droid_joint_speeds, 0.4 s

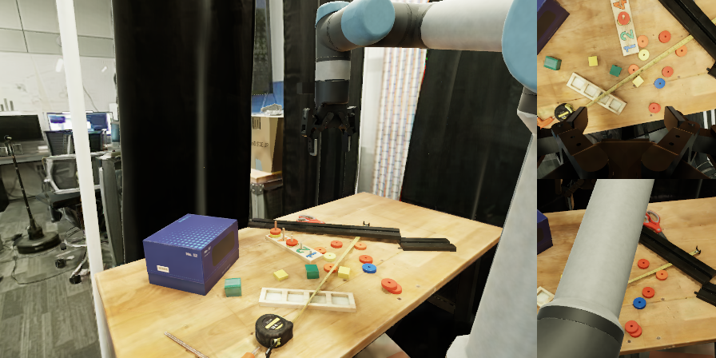R joints -209 -96 85 -80 -90 -11, 451 -101 334, 1 -1 -100, -32 -95 0, 85. Camera 52 474 444, 71 -66 -25, -69 -73 -3

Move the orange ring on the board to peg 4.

[-0.08, 0.35, -0.28, -0.05, 0.00, -0.50, 0.00]
